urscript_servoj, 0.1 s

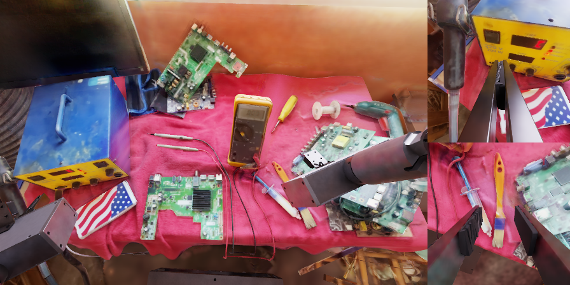R joints 134 -75 -121 -87 27 114 21, 428 -194 81, 15 8 -98, 42 -91 -1, 37. L joints 96 106 -58 -102 70 90 -65, 361 349 122, 67 38 -64, 50 -87 1, 0. Camera 294 -10 529, 46 4 -89, 4 -100 -2
servoj([2.3375, -1.3014, -2.1118, -1.5260, 0.4645, 1.9863, 0.3638]) # right
rq_move(156) # right
servoj([1.6770, 1.8441, -1.0059, -1.7752, 1.2164, 1.5724, -1.1339]) # left
rq_move(255) # left

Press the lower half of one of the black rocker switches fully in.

servoj([2.3068, -1.2948, -2.1277, -1.4980, 0.4545, 1.9263, 0.3595]) # right
rq_move(161) # right
servoj([1.6633, 1.7758, -1.0129, -1.8047, 1.1511, 1.5870, -1.1330]) # left
